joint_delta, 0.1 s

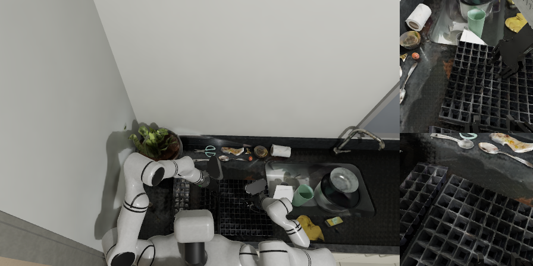R joints 1 88 -99 -124 -134 -83 187, 304 -248 105, 38 18 -91, 45 -90 1, 43. L joints -131 -79 32 -92 132 22 -84, 319 -91 205, 11 -49 -87, -98 -19 -2, 45. Camera -91 -10 1283, 56 2 -83, 3 -100 0

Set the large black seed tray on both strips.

R474505514487478492538499 L549447470533506477541499
